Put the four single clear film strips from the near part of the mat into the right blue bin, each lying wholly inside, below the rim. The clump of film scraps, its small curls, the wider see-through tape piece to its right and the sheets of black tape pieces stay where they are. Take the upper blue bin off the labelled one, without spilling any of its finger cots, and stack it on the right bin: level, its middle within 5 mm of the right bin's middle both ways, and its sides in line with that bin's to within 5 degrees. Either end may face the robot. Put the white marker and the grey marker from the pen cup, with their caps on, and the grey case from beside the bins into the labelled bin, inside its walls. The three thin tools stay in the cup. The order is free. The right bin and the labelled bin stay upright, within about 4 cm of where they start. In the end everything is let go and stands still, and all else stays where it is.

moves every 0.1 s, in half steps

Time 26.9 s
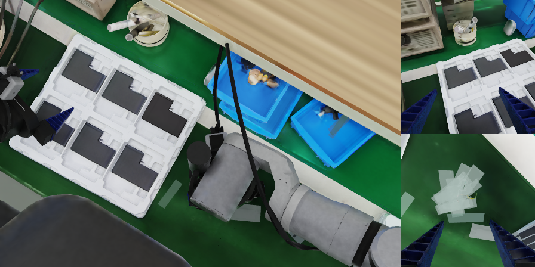C580 R512758262500600501599500512078e558660230 L431736315561558554567499425104e351655239

R499510498
R499510498
R499508498
R499506498
R500506500
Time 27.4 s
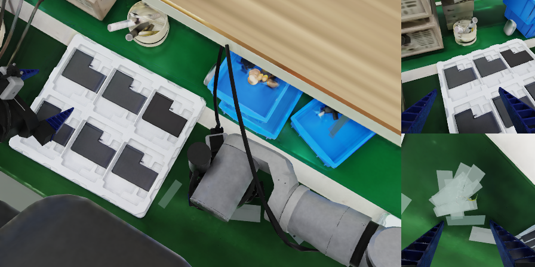C580 R512760262500600501599500512078e558661230 L431736315561558554567499425104e351655239

R500506500
R499506498
R499506498
R500500500
hold
R500498500
hold
R499498498500500500460
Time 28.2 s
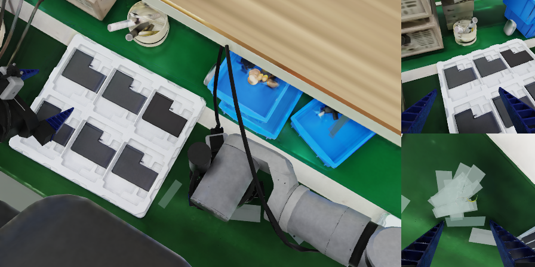C580 R512760262500600501599500512078e558661230 L431736315561558554567499425104e351655239

R499498498500500500460
R502500499500500500460
R502500499500500500460
R503488501500500500460
R502476503500500500460
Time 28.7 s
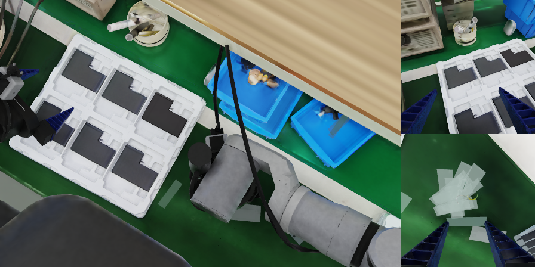C580 R512759261500600501599500512061e558660230 L431736315561558554567499425104e351655239

R509458511
R514448515
R512466511
R503490505
hold
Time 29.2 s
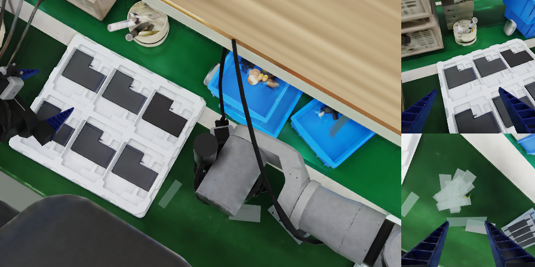C580 R514752264500600501599500512061e561655229 L431736315561558554567499425104e351655239

hold
R518486510504502499490
R535472520509502499490
R561458541528506499490
R576452553545510499490
R576462546552514502490
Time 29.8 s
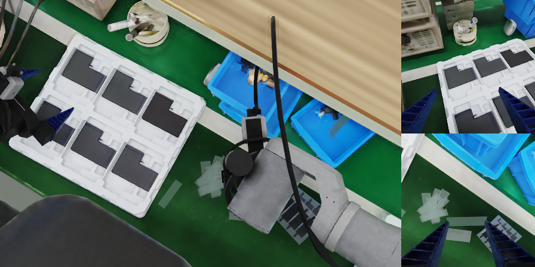C580 R527744272502598520600496507061e569649221 L431736315561558554567499425104e351655239

R561474539554514503490
R566482538553514501490
R568484542553514501490e515526395
R588488550546514501490e506526410
R603496555540512503490
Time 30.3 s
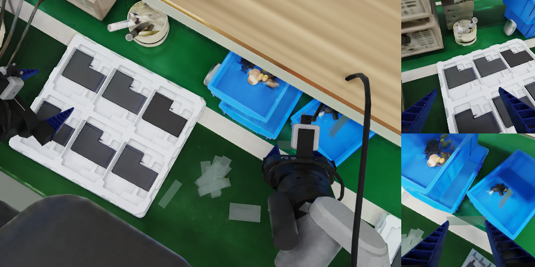C580 R548738287507574567600498492061e575652196 L431736315561558554567499425104e351655239

R620498567531510499490
R618510564517508501490
R592532564512506500490
R563558559508504497490
R528568539
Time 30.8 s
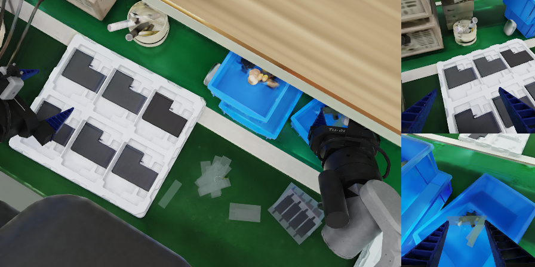C580 R570745303510564576599499487061e573658197 L431736315561558554567499425104e351655239

R515562523
R507536510500500500514
R503514501500500500511
R502502499500500500509
hold
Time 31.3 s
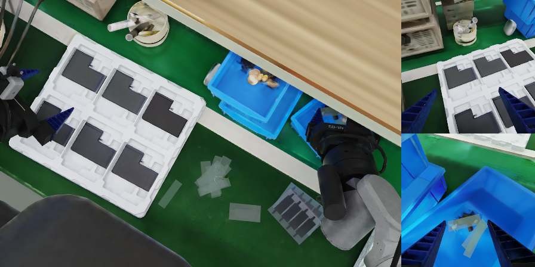C580 R571751305511564576599499487071e570663200 L431736315561558554567499425104e351655239

hold
hold
hold
R499478491
R498456479
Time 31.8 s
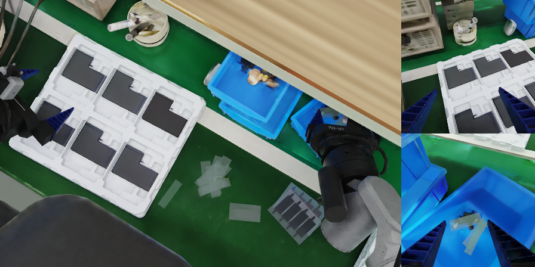C580 R571749303510564576599499487071e571661199 L431736315561558554567499425104e351655239

R478432459494504502500
R451422444489508505500
R410446439481512510500
R385478434474516515500
R371496441469518515462
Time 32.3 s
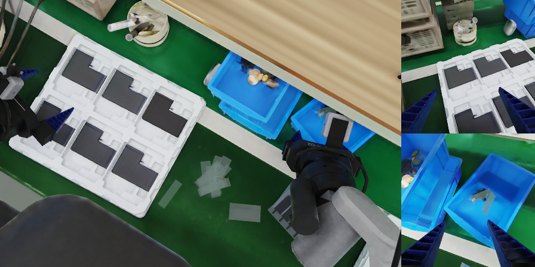C580 R554738288514577562596503474065e575653197 L431736315561558554567499425104e351655239

R371502446467518515462e477544553
R367510458467518515475e462560570
R370520463465520516493
R371524467465518516500
R377524473464518514500
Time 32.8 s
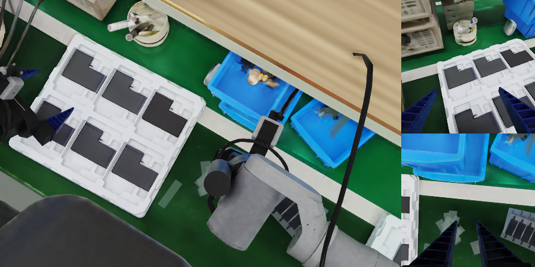C580 R520743276510595531589505456034e563666216 L431736315561558554567499425104e351655239

R376528471464518514500
R377528473464520514500e412546570
R392534470467518512500
R404538474473516510500
R438544474482510505500
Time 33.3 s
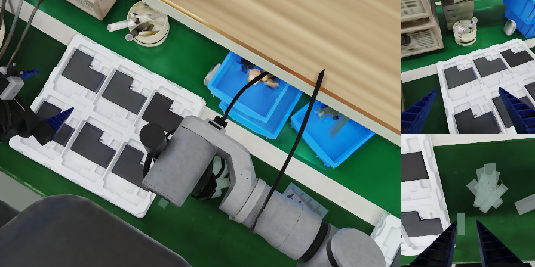C580 R492751269501600503582501442034e544676231 L431736315561558554567499425104e351655239

R461546478489504502500
R487530487e491504504
R495510496e501494504
R504500502
hold
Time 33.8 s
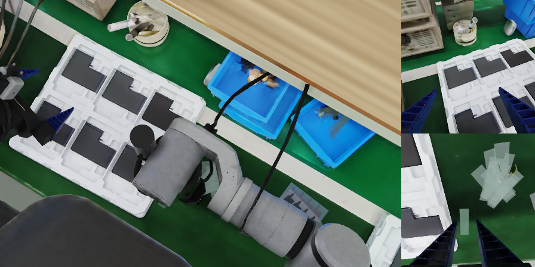C580 R488756267500600499581499441034e541677232 L431736315561558554567499425104e351655239

hold
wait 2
R501504502
R501510502502502499500
R501510502
R499510498
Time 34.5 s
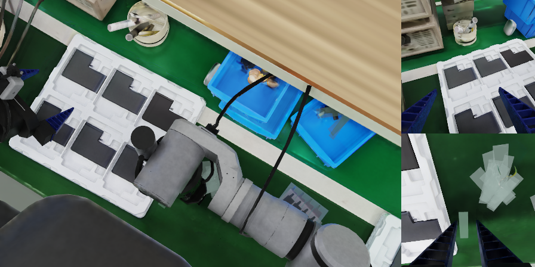C580 R489757267501600500580499440034e541677232 L431736315561558554567499425104e351655239

R498512501500502500500
R497510499
R499508498e503494505
R499508498e503492505
R503506501
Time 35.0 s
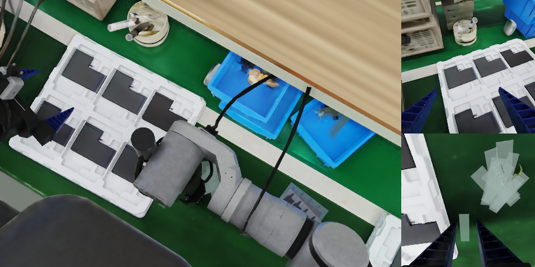C580 R488759267501600500580500440034e541677232 L431736315561558554567499425104e351655239

R502506499
R500504500
R500504500
R500504500
R499506498
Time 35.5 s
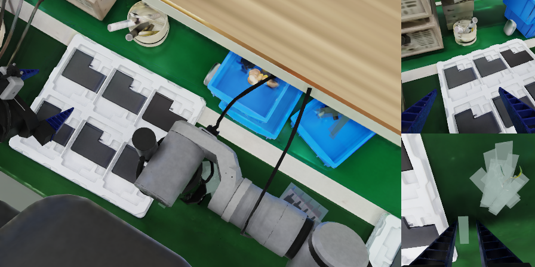C580 R489760267501600500580499439033e541677232 L431736315561558554567499425104e351655239

R497506499
R500500500
hold
hold
hold
R500500500500500500474
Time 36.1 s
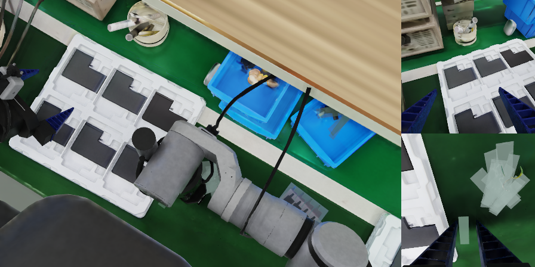C580 R489760267501600500580499440027e540677232 L431736315561558554567499425104e351655239

R500500500500500500474
R500500500500500500486
R500500500500500500492
R501488502500500500492
R502476503500500500492
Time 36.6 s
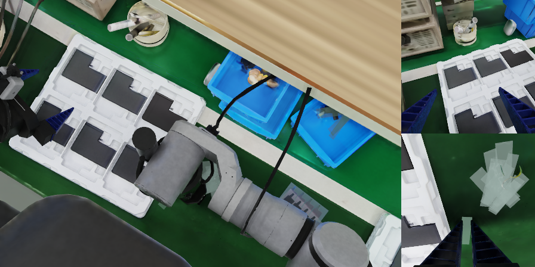C580 R489759267501600500580499440016e541677232 L431736315561558554567499425104e351655239

R508458509
R513448513
R509466511
R503488505
hold
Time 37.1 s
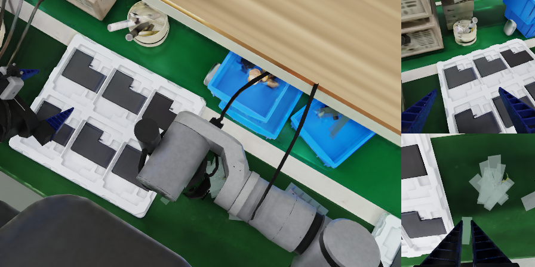C580 R491752269501600500580500440016e544673233 L431736315561558554567499425104e351655239

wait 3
R516486513503500498490
R531472525507500496490
R567456540516502487490
R594448541521502481490
R615452530530504476490
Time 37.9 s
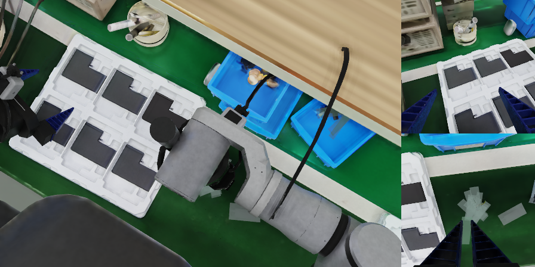C580 R507743276512598513578499438016e551667231 L431736315561558554567499425104e351655239

R621458516535504473490
R623462505532502472490e569458448
R622464504533502474490e564458444
R624464510535502473490
R621466506532502472490
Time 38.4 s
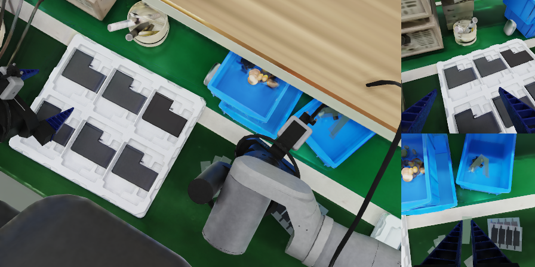C580 R540733280537583541576499434016e567658218 L431736315561558554567499425104e351655239

R620476519528504477490
R620486534523504480490
R614504550518502483490
R604522556513502487490e501514476
R577552545509502492490e488538489
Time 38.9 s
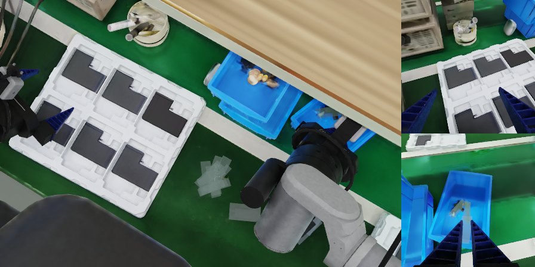C580 R568733292550568554574499433016e572656208 L431736315561558554567499425104e351655239

R552574533505504497490
R526576518
R519564514
R509538506500500500517
R503514501500500500517
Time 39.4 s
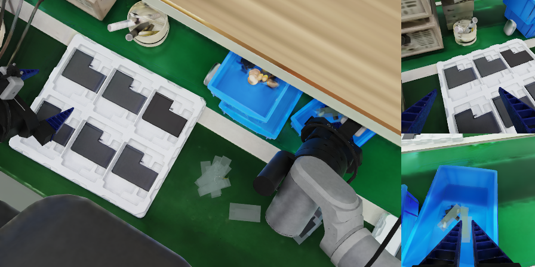C580 R574747296551567555573500432024e568664210 L431736315561558554567499425104e351655239

R501502502500498500513
hold
hold
hold
hold
R487482487
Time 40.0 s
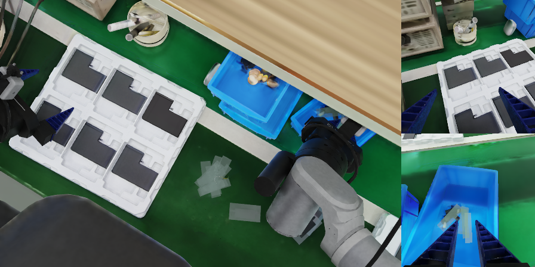C580 R574746295551567555574500433031e568663209 L431736315561558554567499425104e351655239

R475462476
R438444464500498500505
R411434456502496499505
R382438465504490499500
R374448472506490498500e471544514
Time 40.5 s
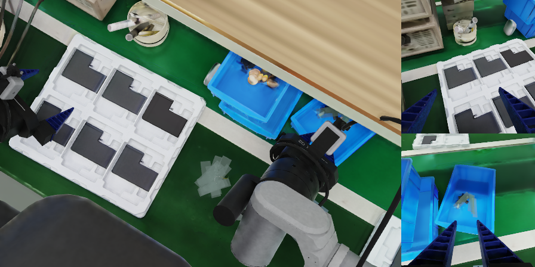C580 R559733287551565556575498434035e569662208 L431736315561558554567499425104e351655239

R371460511508486497500e452556536
R379466541509482496500
R410472549508484495500
R437480539505488497500
R474490522
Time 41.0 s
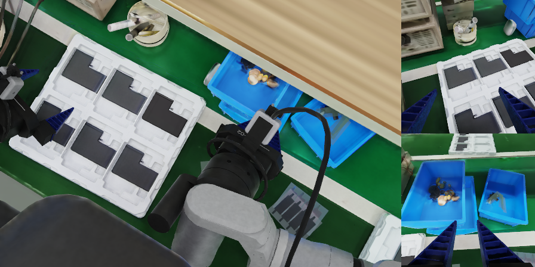C580 R532726294545560567583500444035e558672219 L431736315561558554567499425104e351655239

R491496508e489510502
Re494510494
hold
hold
hold
R513502520
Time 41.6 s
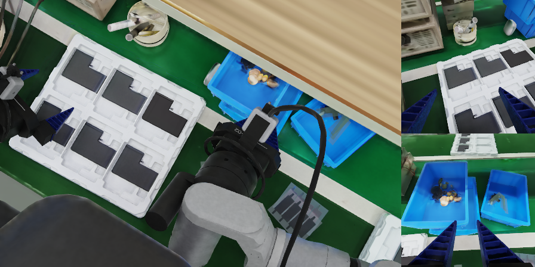C580 R531725295544559567584500445035e557673219 L431736315561558554567499425104e351655239

R526504540
R547510565
R557518580501502497500
R557528573e489504509
R543536558e484514505
